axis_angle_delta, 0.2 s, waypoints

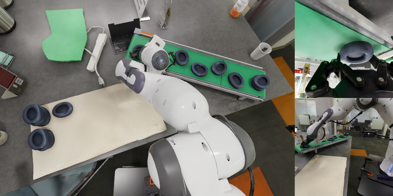R 810 166 97, 64 17 -75, -26 97 0, 77. Camera 291 202 818, 32 -9 -94, -1 -100 9

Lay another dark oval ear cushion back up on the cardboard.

position: -1.3 -0.3 4.1; rotation: -0.28 0.96 -0.01 7.3; gripper: 3.8
